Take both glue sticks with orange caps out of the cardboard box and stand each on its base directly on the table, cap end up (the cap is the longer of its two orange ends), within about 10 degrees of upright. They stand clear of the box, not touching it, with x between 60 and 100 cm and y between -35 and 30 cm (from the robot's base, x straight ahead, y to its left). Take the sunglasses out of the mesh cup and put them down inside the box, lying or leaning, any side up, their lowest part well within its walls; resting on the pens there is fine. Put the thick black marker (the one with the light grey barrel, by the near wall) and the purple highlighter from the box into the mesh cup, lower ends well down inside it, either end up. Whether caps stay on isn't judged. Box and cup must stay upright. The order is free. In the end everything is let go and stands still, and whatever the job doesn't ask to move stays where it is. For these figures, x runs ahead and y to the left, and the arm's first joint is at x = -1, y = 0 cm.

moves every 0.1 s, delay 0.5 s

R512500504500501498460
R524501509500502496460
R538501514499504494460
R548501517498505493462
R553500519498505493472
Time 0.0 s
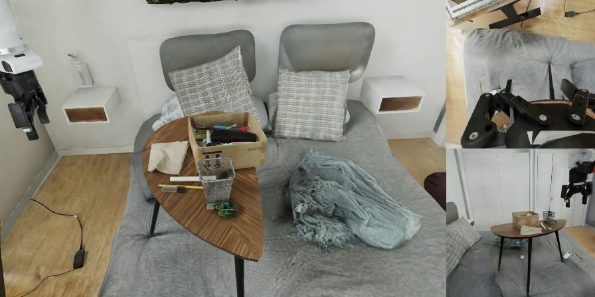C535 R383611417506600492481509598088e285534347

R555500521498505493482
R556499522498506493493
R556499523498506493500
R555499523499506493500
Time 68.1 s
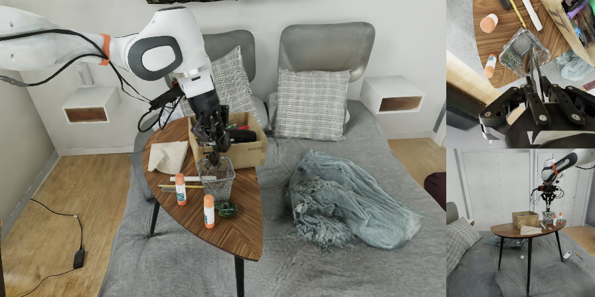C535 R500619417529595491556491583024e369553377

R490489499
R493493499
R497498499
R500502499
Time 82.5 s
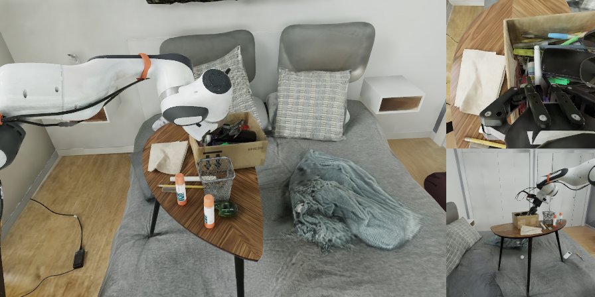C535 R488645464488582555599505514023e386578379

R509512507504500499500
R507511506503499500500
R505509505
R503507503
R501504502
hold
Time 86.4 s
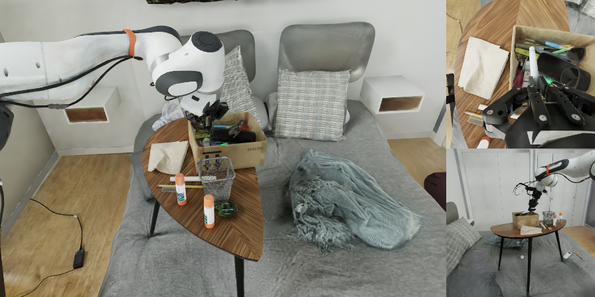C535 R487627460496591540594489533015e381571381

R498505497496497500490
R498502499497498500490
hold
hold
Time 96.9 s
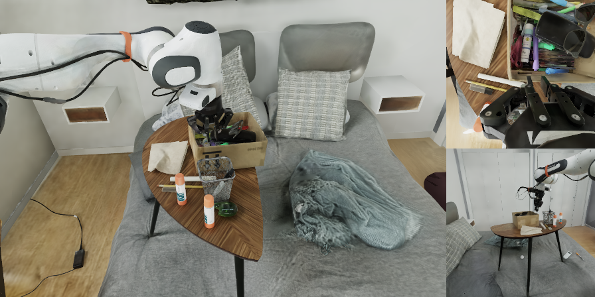C535 R493632446504598521596491526022e380570383

R500497508505503503500
R499496507504502503500
R499496506504502502500
R498497506504501503500
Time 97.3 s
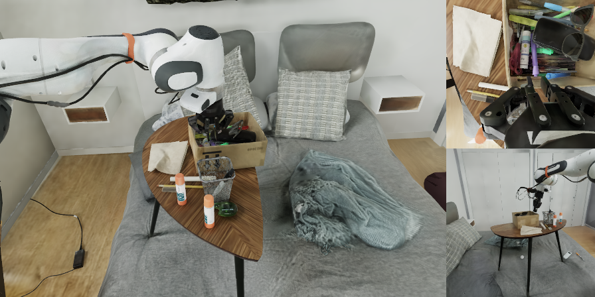C535 R493634449502597525598493520022e382572383

R498498504503501502500
R499499502
hold
hold
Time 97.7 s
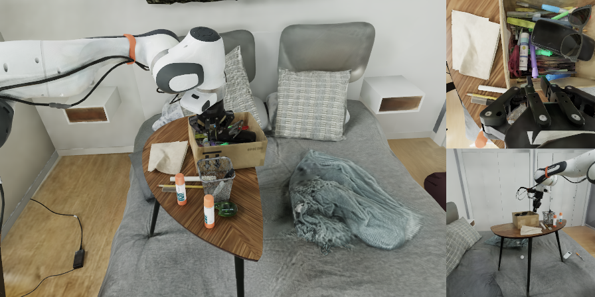C535 R494634450502596527598493518022e382573383

hold
hold
hold
hold
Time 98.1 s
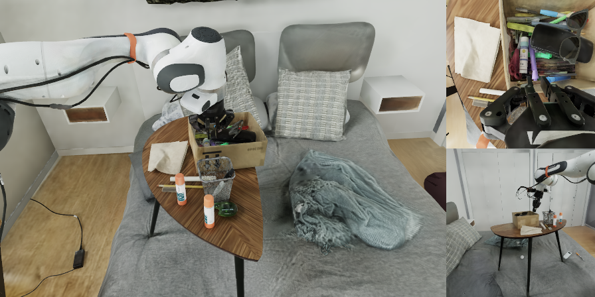C535 R493633451500596529598495517022e383574383

R501509504501498499500
R503518507501495497500
R505528511502493495500
R508533513503491494500
R508533512503491493500
R506526509502492494500
R505521506501494495500
R503516504501495496500
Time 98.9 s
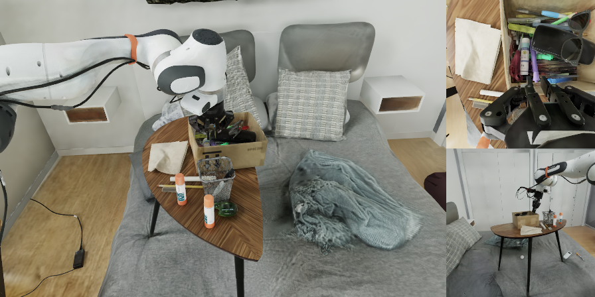C535 R493635452499595530598495518022e383575383

R503513504501496496500
R503512504501496496500
R502510503501497496500
R502510503501497497500
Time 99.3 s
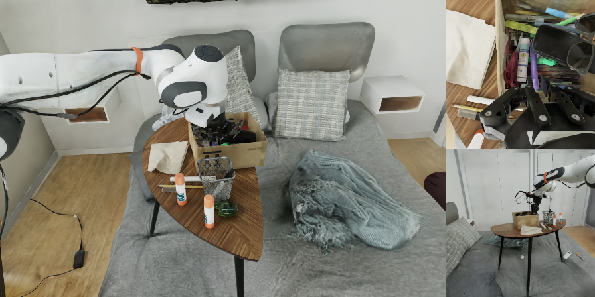C535 R495644455501595532597491524022e384578384

R502510503500497497500
R503511503500497497500
R504509503500497497500
R504506503500497496500
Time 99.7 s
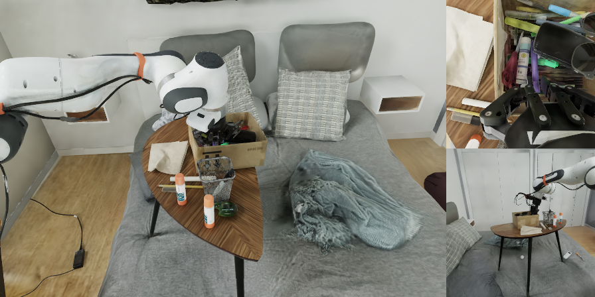C535 R495648456501594533596490525022e385579384

R503504502500497496500
R503504502500497497500
R503503502500498497500
R503503502500498497500
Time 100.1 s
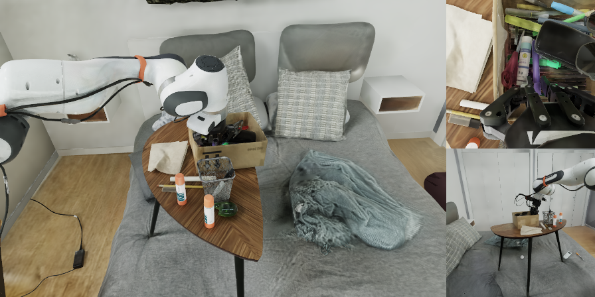C535 R495650457501595533596491525022e385580384

R502503502500498497500
R501503501
hold
R499500498
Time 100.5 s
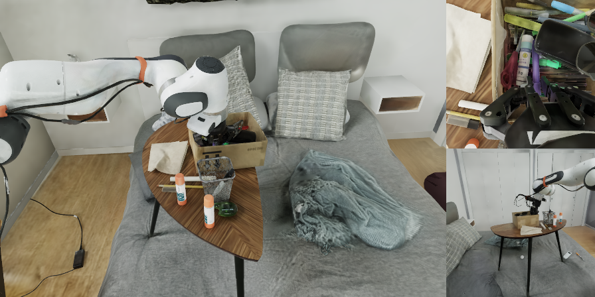C535 R495650457501594533596490526022e385580384

R499499497
R498498497
R498498497
R498498498
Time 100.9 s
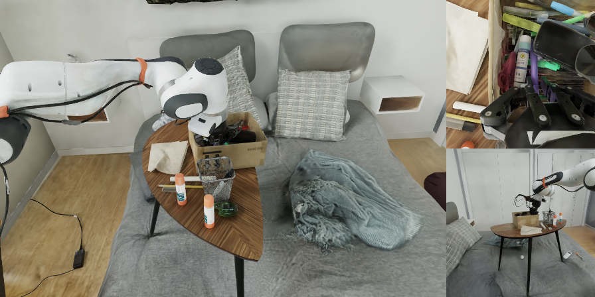C535 R496651458503594533595488527022e385581385

R498498498
R498498499
R498498500
R498499500
hold
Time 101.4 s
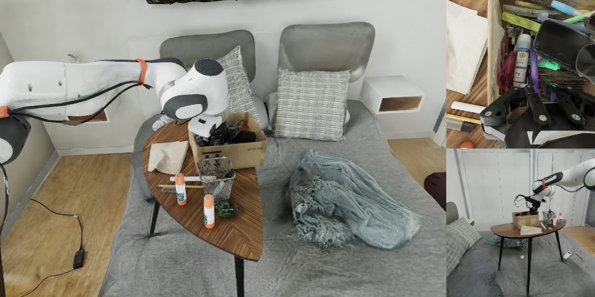C535 R496652457503594533595487527022e385580385

hold
hold
hold
hold
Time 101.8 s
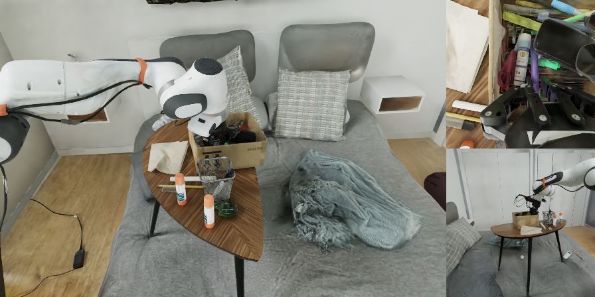C535 R496651457503594533595487527022e385580385

R500501500500500500481
R500501500500500500481
R500500500500500500485
R500500500500500500488
R500500500500500500488
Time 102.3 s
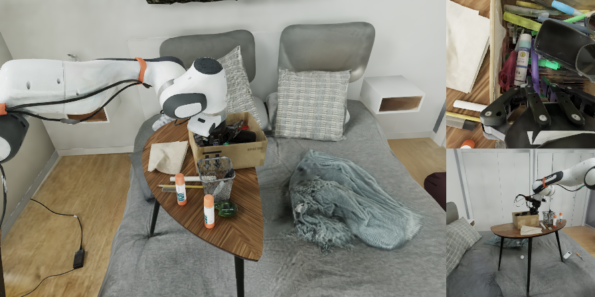C535 R496651457503594533595487527022e384579384

R500500500500500500488
hold
hold
hold
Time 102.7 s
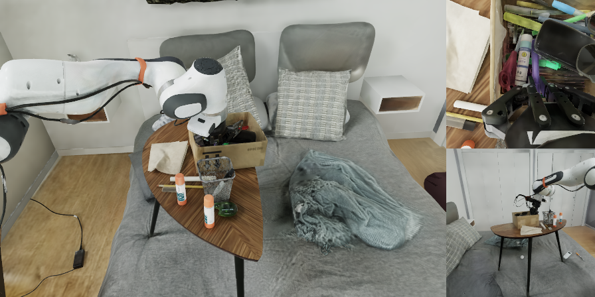C535 R496651457503594533595488527016e384579385

hold
R500496499499499499490
R500493498497498498490
R499483495492494495490
R498474493488491492490
R495466490484488490490
R491461489482487490490
R489457486480486489490
R488455484480486489490
R488453481480486489490
R487452480480486489490
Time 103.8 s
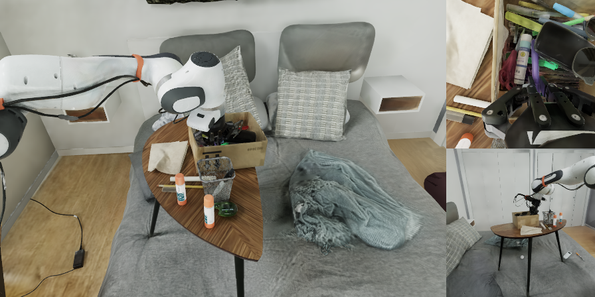C535 R496648457506596528593484533016e383577386

R490466483485490493490
R492480487490494496490
R496493490493497498490
R499500491495498499490
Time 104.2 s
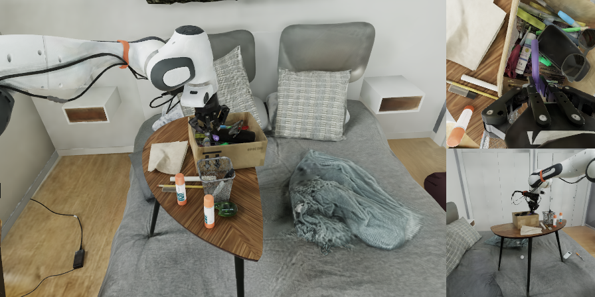C535 R493633455516598512585480550016e377569388

R500502494496499499490
R501500496497499499490
R501498498
R500497500
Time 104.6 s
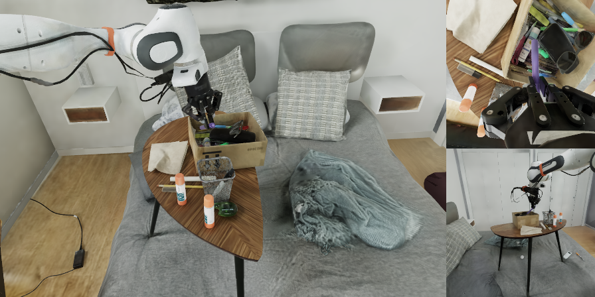C535 R491625453522598504580480557016e372563389

R500497501
R500498501
hold
hold
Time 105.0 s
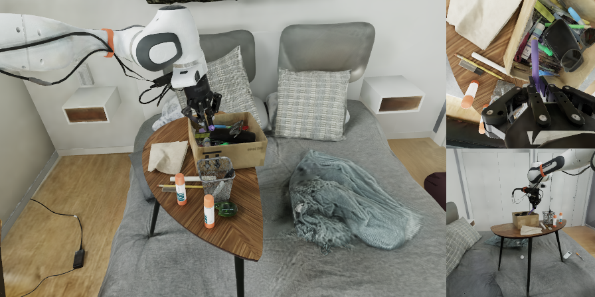C535 R491626450522598501579482559016e372562389

hold
R503496493497498499490
R506491487494495497490
R510483476489491494490
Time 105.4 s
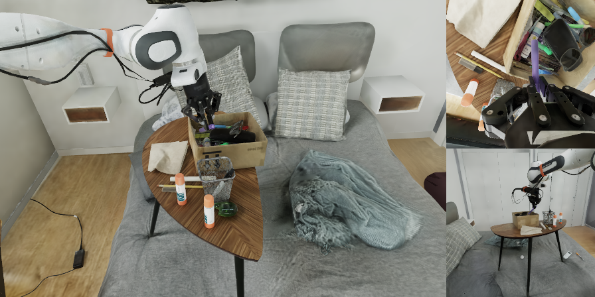C535 R491625451523597500579482559016e372562389

R513477467486489492490
R514476460484487491490
R513478457483487491490
R509485468488489493490
R511490469489489493490
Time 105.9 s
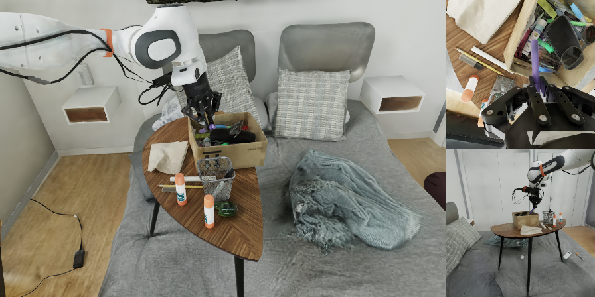C535 R492624449524597497577482562016e371562389

R513493467489489492490
R513496468490490493490
R513498465489489493490
R514498462489489493490
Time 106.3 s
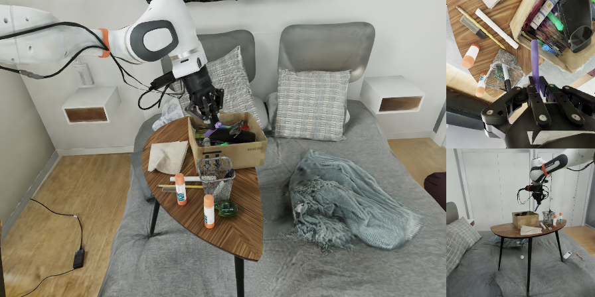C535 R496616437533593485568488573016e369558387

R513499465491489493490
R509510470492490494490
R505521475493490494490
R498534488496493496490
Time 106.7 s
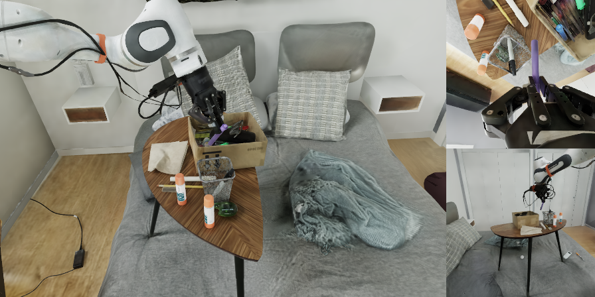C535 R501614426541588477560493579016e367555385

R492543499499495497490
R489545507501497498490
R488542510502498498490
R491532510502499498490
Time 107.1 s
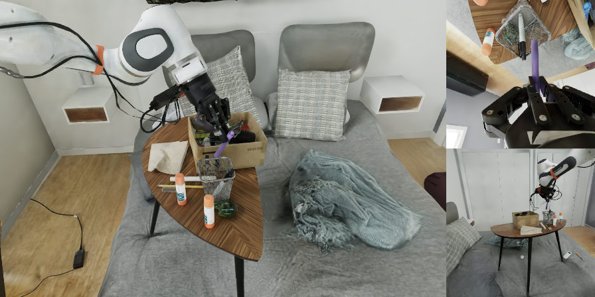C535 R505614415548583471553499585016e365552382

R494526509503500497490
R497521508503500497490
R498519508503500497490
R499517508502500497490
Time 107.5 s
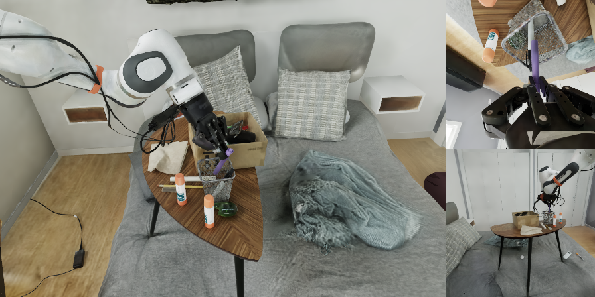C535 R503626413550581470549502587016e364551381

R501515508502500497490
R502514508502500497490
R503513508503500497490
R504513508503500497490
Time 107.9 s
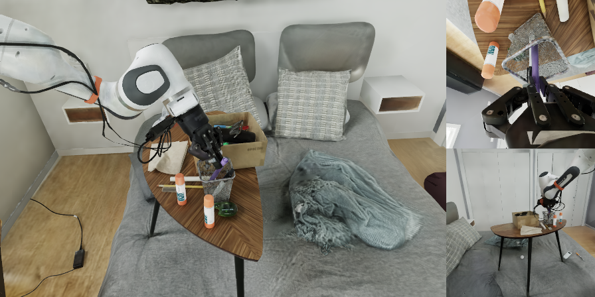C535 R500635414550582470548502588016e364551382

R504514508503500496490
R505512508502500496490
R505510508502500497490
R506507508502500497490
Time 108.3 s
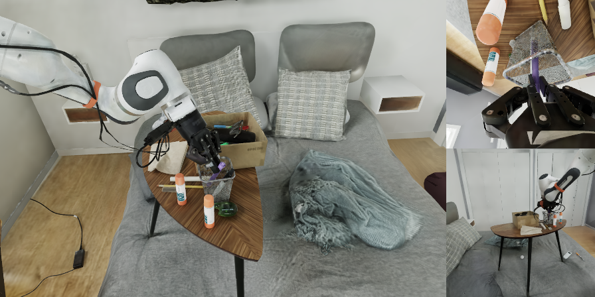C535 R498637414549582470548503588016e364551382

R507505508502500497514
R507504508503500497513
R507504508503500497513
R506504506502500498500
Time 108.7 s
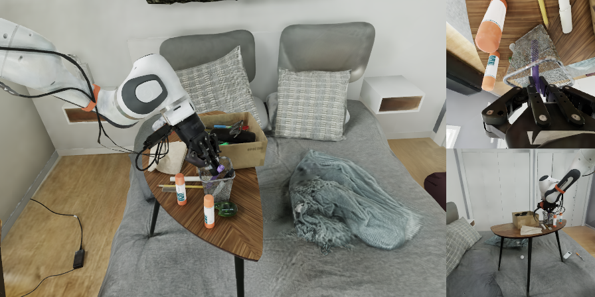C535 R498640414550581470548502588016e364551383

R504504504
R503502503
R503500502
R503498501
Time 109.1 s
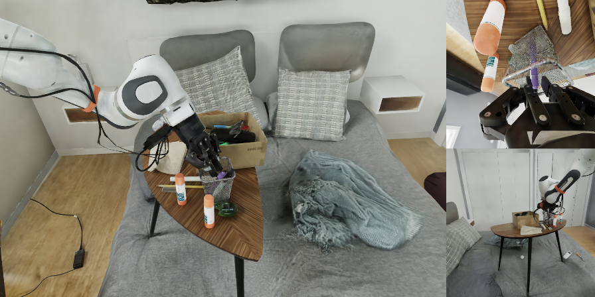C535 R498640415551581471548501588027e364551383

R503498500
R502498500
hold
hold
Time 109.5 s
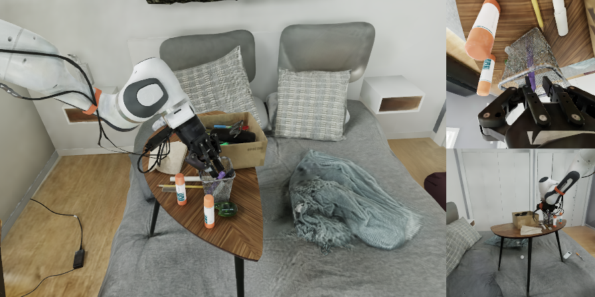C535 R499642416551581472548499588029e364552384

hold
hold
hold
R497493500
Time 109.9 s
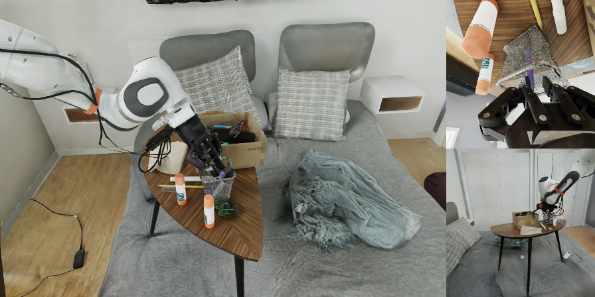C535 R499641416552581472548499588029e364552384

R495486501
R490472504
R484459505
R479447506499500501540
R475440506499500502540
R474437505500500503540
R473437505500499504540
R477456503500499504537
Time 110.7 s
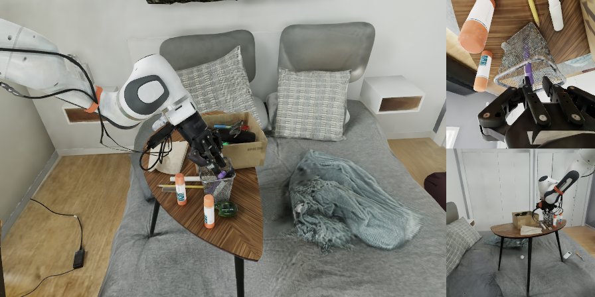C535 R500638417553580473548498588029e364551384

R481476501501499504527
R485493500501499504517
R488502500501499505508
R488504500500499505500
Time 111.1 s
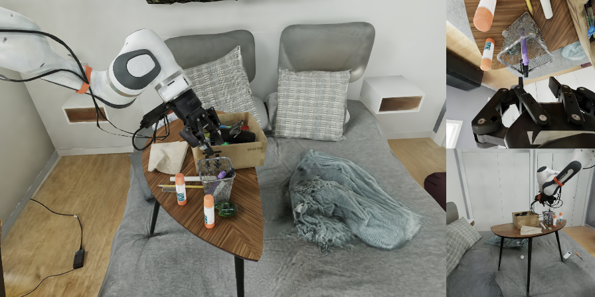C535 R497621420555579471549498587057e359547382

R488504500500499505500
R490502500500499504500
R492501500
R494499499
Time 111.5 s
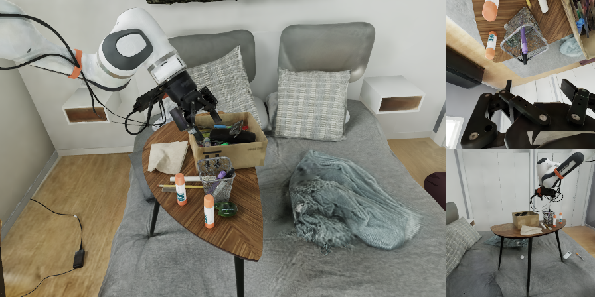C535 R495612420555578471549497587089e355544381

R496498498
R497498497
R499499498
hold
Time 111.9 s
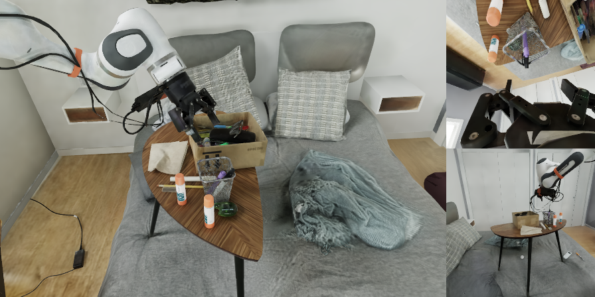C535 R493613421552580471549499587089e355544381

hold
hold
hold
hold
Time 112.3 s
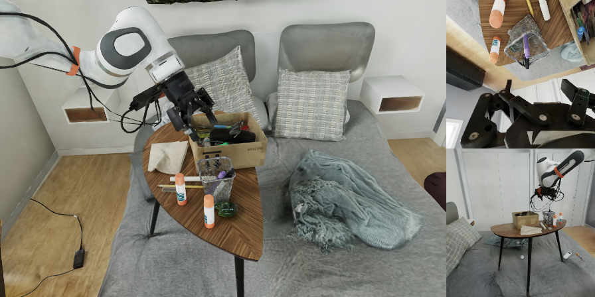C535 R492613420552581471549500587089e355543380

hold
hold
hold
hold
